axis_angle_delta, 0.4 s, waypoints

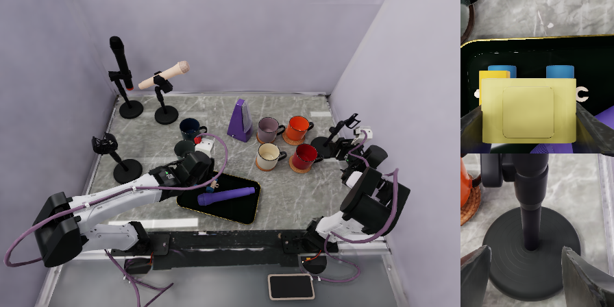R 364 -462 121, 97 4 -22, 4 -100 -1, 52. L 237 85 126, 70 -24 -68, -31 -95 1, 52. Camera -124 7 858, 51 -3 -86, -2 -100 2

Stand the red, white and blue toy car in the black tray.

right position: 0.0 0.0 0.0; gripper: 5.2
left position: 0.4 0.4 0.0; rotation: 0.00 -0.56 0.83 2.4; gripper: 3.8
